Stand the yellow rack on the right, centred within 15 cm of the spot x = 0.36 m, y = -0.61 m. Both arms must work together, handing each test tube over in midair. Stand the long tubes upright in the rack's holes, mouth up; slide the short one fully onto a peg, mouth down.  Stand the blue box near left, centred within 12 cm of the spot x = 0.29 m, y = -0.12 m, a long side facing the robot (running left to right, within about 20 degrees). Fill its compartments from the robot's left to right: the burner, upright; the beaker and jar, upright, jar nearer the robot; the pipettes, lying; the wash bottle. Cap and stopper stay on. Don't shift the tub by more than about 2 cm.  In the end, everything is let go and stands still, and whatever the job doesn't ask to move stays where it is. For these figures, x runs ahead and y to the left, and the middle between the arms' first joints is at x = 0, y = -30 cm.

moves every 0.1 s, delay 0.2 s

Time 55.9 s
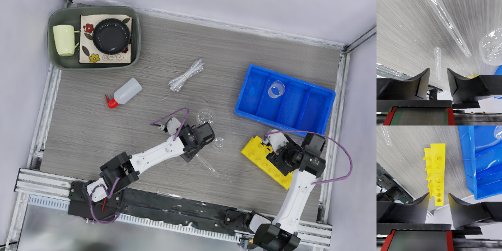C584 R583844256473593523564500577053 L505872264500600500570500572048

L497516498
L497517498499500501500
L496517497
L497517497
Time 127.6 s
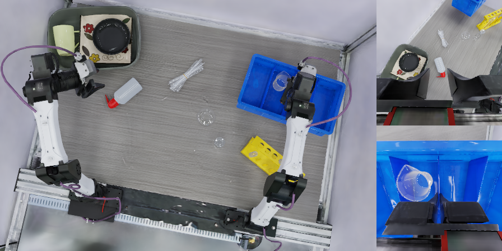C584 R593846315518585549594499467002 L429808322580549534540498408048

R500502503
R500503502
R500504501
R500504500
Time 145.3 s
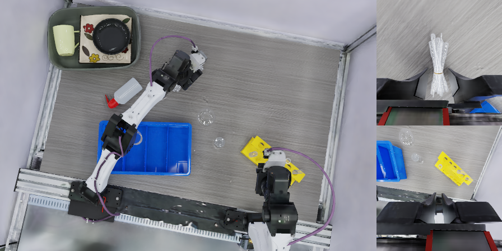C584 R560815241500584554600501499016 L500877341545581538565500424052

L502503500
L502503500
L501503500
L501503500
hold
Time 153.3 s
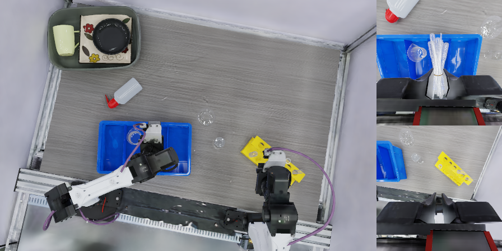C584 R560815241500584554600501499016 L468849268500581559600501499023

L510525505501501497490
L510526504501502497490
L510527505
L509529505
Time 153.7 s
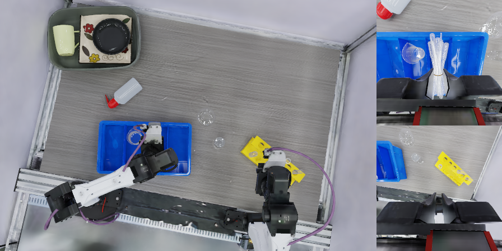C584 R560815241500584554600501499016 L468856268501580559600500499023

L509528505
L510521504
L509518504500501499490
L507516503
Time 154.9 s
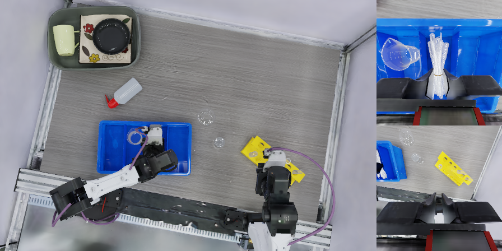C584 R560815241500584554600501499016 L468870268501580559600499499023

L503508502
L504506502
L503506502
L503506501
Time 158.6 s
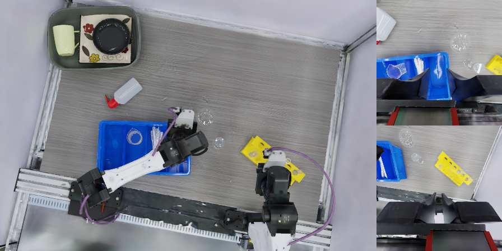C584 R560815241500584554600501499016 L494848281505580560599503489046

L532491518503503498500
L527493515502502499505
L522492513502502499505
L522491512
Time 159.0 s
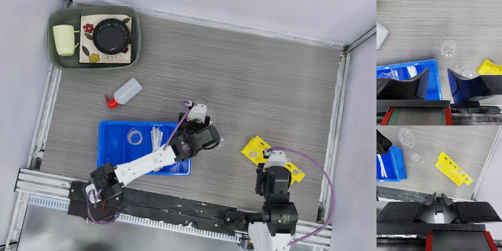C584 R560815241500584554600501499016 L505847287507578562599501486051

L519492511
L515493508501501499500
L512493507
L509493506
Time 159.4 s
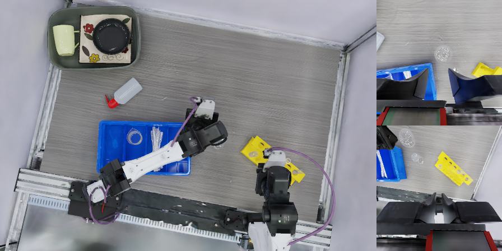C584 R560815241500584554600501499016 L511846290509578562599501485055

L509493506501501499500
L509493506
L510494505
L509494504
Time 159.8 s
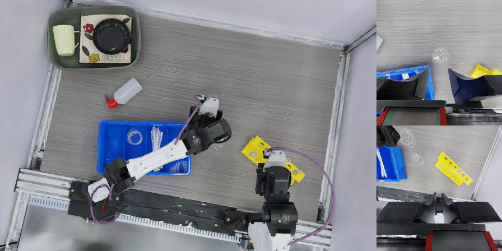C584 R560815241500584554600501499016 L514846292509577563599501484055

L506494503
L503494501
L502494501
L502493501
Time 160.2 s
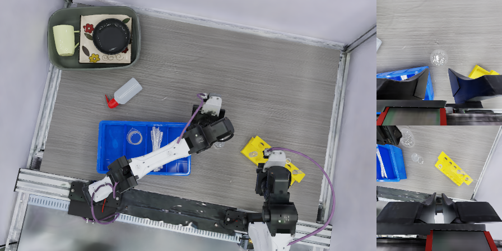C584 R560815241500584554600501499016 L516846293509577563599501484055

L503493501
L503494501
L502496501
hold
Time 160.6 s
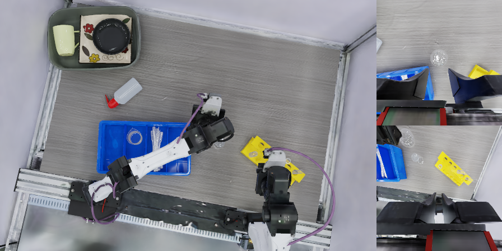C584 R560815241500584554600501499016 L516845293510577563599501484055

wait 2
L505509506501501498500
L511516511503502495500
L509525513502501496500
L505530512501501498500
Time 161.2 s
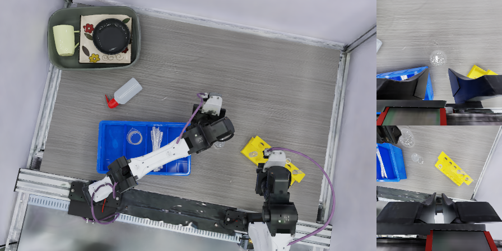C584 R560815241500584554600501499016 L517845294511577563599499483055

L504525509501500499500
L503522507
L503518504
L501517503500500500500
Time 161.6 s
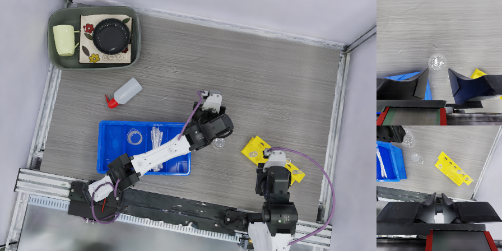C584 R560815241500584554600501499016 L518851297512576564599498483055

L500516504
L499517503499500501500
L498519503
L499519502
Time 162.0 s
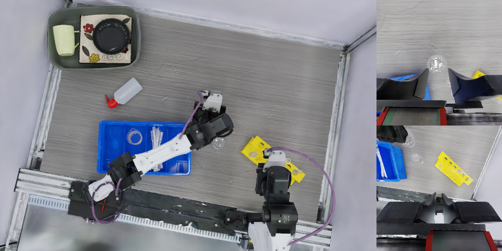C584 R560815241500584554600501499016 L519854298512576564599498483055

L499517502
L499514501
L499511500
L499510500
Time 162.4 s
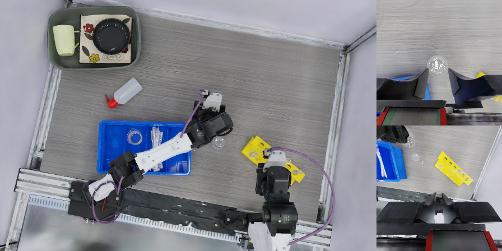C584 R560815241500584554600501499016 L518857299512576564599499483055

L499509499
L498509499
L498509499
L498507499
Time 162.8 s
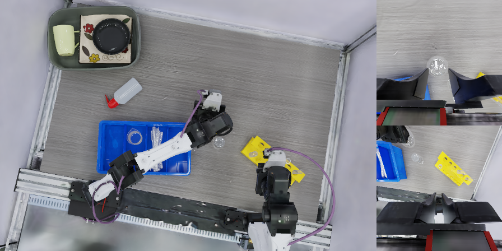C584 R560815241500584554600501499016 L518857299512576564599499483055

L500502500
hold
hold
hold
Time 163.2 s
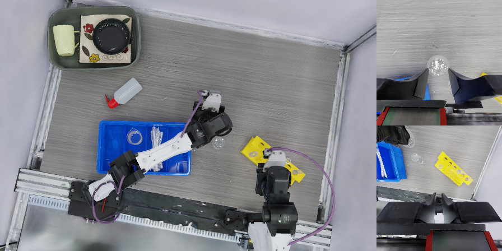C584 R560815241500584554600501499016 L518860299512577563599499483055

hold
hold
L499499500500500501460
L499499500500500501460
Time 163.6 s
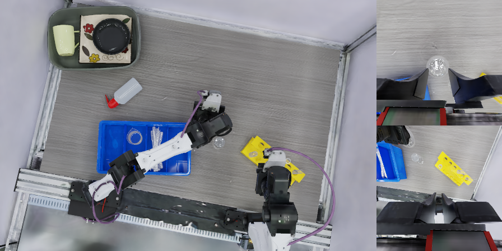C584 R560815241500584554600501499016 L518860299512576563599499483055

L499499500500500501460
L500499500500500501478
L500499500500500500479
L500499500500500500479
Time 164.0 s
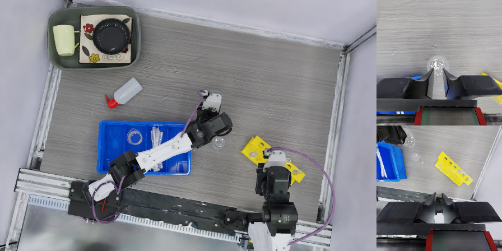C584 R560815241500584554600501499016 L518860299512576563598499483022

L495487498499500503490
L490474495497500505490
L488454493497500505490
L489437494
L489425497501500499490
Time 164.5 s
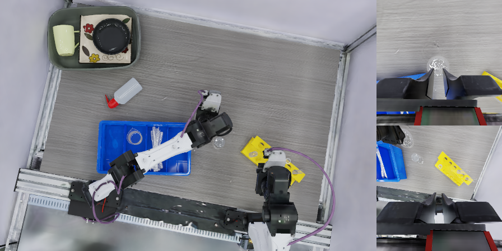C584 R560815241500584554600501499016 L517857298509578562598502483022

L487422499502499497490
L469432505502497497490
L453445511502494497490
L441469506500493501490
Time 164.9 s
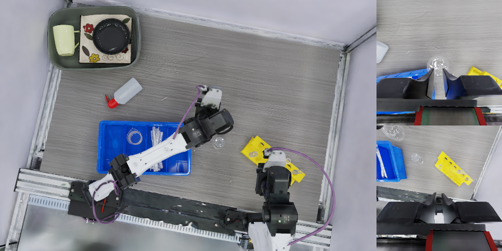C584 R560815241500584554600501499016 L516835298512576563599499483022

L440473498501493500490
L447471489502495497490
L464472488504497495490
L470476488505496493490
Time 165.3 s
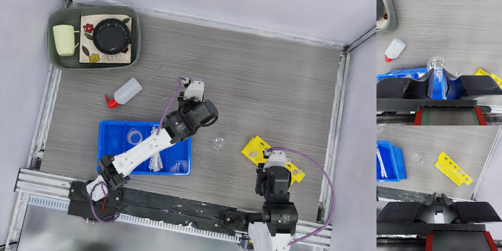C584 R560815241500584554600501499016 L499830301503579562600504491022

L470482488505495493490
L463489485504494494490
L469486489505494494490
L471484488506494493490
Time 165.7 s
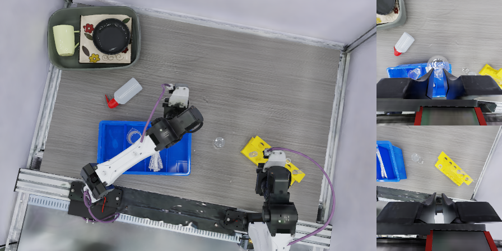C584 R560815241500584554600501499016 L487828295501579561600505492022

L471486487506493493490
L465492482505493494490
L469491486505493495490
L469490487506492494490
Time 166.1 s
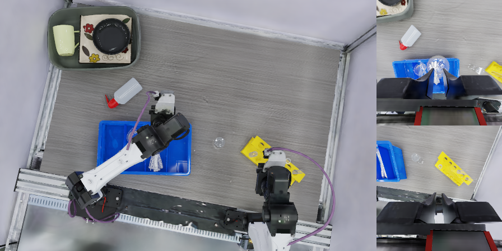C584 R560815241500584554600501499016 L477828289499580560600504495022

L468492487506492495490
L461497483505492497490
L467495487505492497490
L465495487505493497490
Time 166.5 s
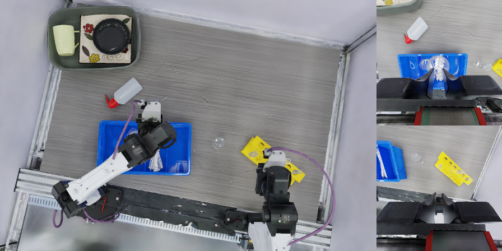C584 R560815241500584554600501499016 L467829283498580560600503499022

L463497486505493498490
L457502483504494499490
L466499487504494499490
L464499490504494499490
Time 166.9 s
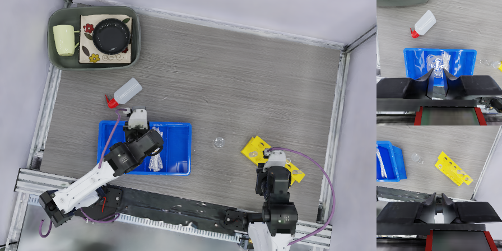C584 R560815241500584554600501499016 L456830277497579561600502502022

L462502491504494499490
L457506490503494499490
L467502492504496499490
L472500495503497499490
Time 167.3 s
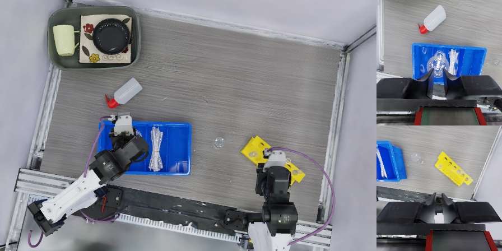C584 R560815241500584554600501499016 L445831273495579561600501507022

L478503498502497500490
L476506499501496501490
L480505499501497500490
L485502499
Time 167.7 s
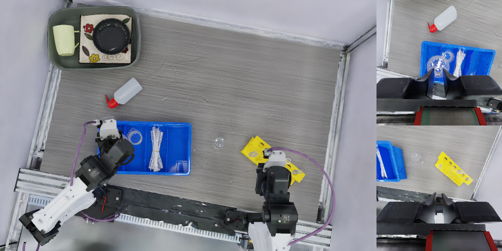C584 R560815241500584554600501499016 L435831271492578563599501513022

L489502499502499498490
L491502499
L493502500
L493501501502500498490
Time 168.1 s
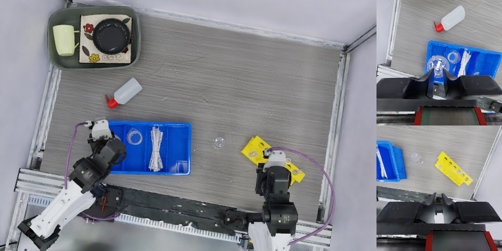C584 R560815241500584554600501499016 L430832271489578562599501516022

L494501502
L497501502502500498490
L500500503503500498490
L503499503503501498490
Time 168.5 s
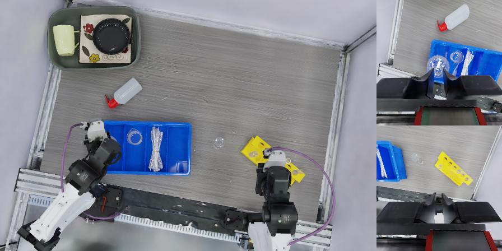C584 R560815241500584554600501499016 L426833270488578561599502517022

L503499504503500498490
L503499504503500498490
L503499504503500498490
L503499503503500498490
L503499503
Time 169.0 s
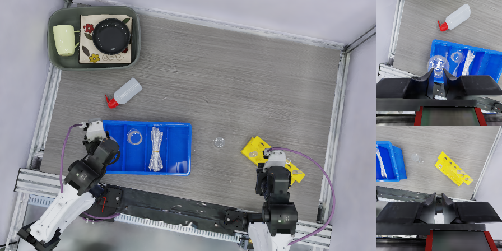C584 R560815241500584554600501499016 L426833270488578562599502517022

L502499502
L501499501
hold
hold
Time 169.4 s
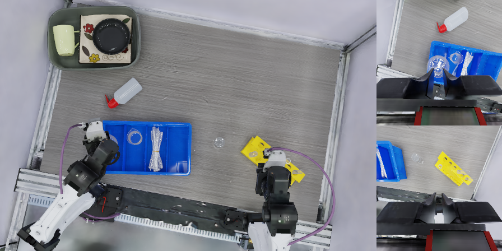C584 R560815241500584554600501499016 L426833271489577563599499517022

hold
L503507502501500499490
L506514503503500498490
L506524503503500498490
L506527503503499497490
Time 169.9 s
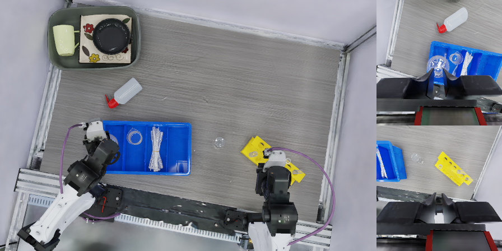C584 R560815241500584554600501499016 L426833271490577564599499517022

L504528505503498497490
L503528506504498497490
L504519506504499498490
L502516505503499498490
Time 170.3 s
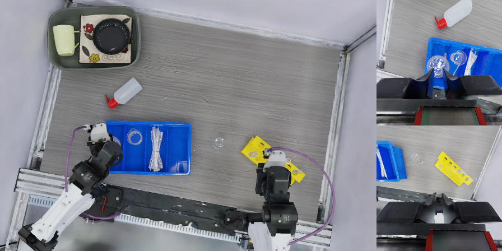C584 R560815241500584554600501499016 L427844270490577563599499516022

L502513505503499499490
L500515503
L499515501501499500490
L499511501
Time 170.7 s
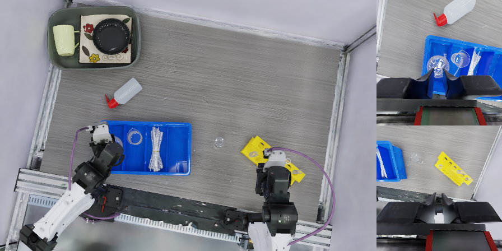C584 R560815241500584554600501499016 L428851270491576564599498516022

L500508502501498500490
L499507502
L499507501
L499509501
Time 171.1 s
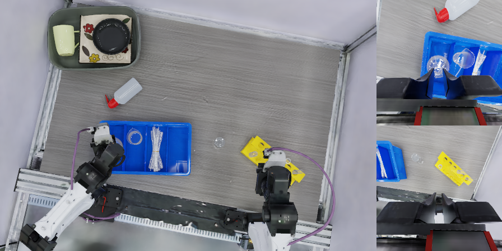C584 R560815241500584554600501499016 L427855270491577564599499516022

L498509500
L499505501
L499501502
hold
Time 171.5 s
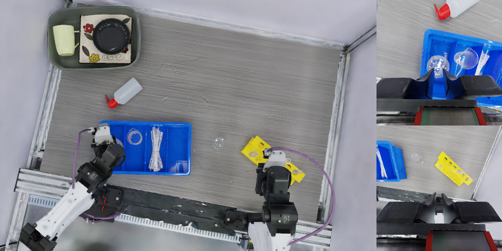C584 R560815241500584554600501499016 L427858269490577563599499516022

hold
hold
L499500501500499501524
L499500501500499501524
L499500500500499501522
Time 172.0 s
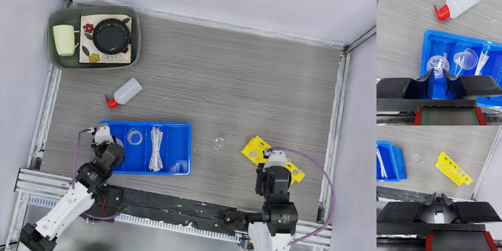C584 R560815241500584554600501499016 L427858270491577564599498516022

hold
hold
L500501498
hold
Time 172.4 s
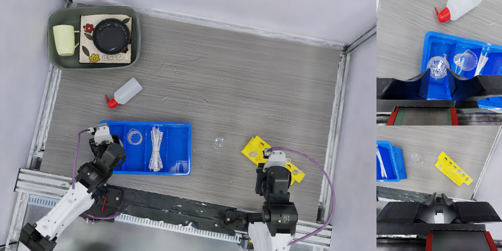C584 R560815241500584554600501499016 L427858270490576565598498518045

L498493496498500501500
L496486494497500502500
L497471497498500501500
L501458501500499499500
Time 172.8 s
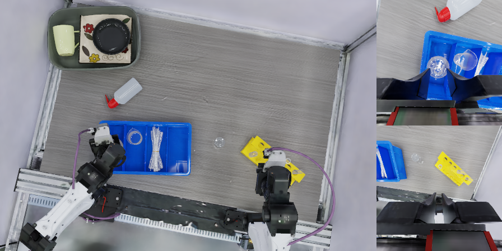C584 R560815241500584554600501499016 L427858270489576564598499518045

L515460504501504498500
L527471503500508499500
L534481501498511500500
L540490500497513501500
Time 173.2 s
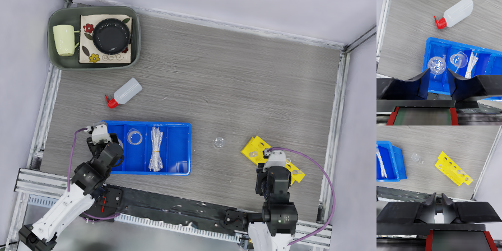C584 R560815241500584554600501499016 L429846271492575566599496516045

L542493501498514500500
L546497500498515500500
L536497502499511499500
L540493503500512497500
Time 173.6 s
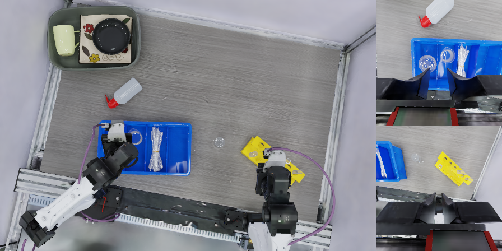C584 R560815241500584554600501499016 L441846270498578563600501501045

L544493503500513497500
L552494502499517497500
L543494502499514497500
L542495502498515497500
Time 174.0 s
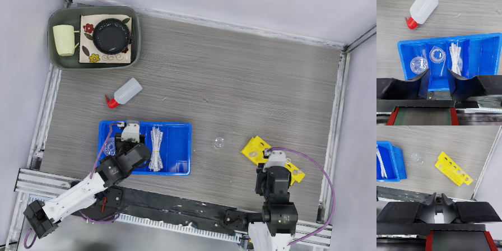C584 R560815241500584554600501499016 L451847270504579561599503490045

L545494501498516498500
L554494500497520498500
L559496499497521499500
L557496499497521498500
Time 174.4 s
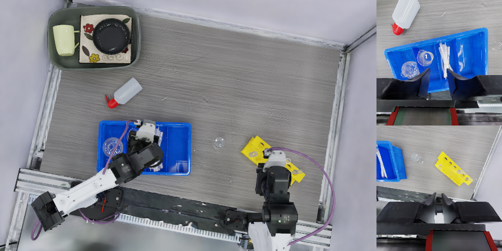C584 R560815241500584554600501499016 L463848270510580559597504478045

L557496499497521498500
L557496498497522498500
L557496498496522498500
L557496498496522498500
